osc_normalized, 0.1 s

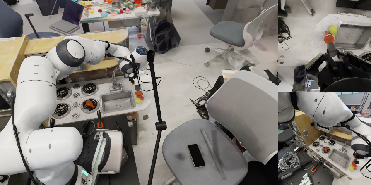R 604 -389 129, 21 3 -98, -14 99 1, 35. Camera -252 -256 1013, 66 -11 -75, -16 -99 0

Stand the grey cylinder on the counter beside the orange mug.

[0.054, -0.015, -0.043, 0.000, 0.000, 0.000, 1.00]
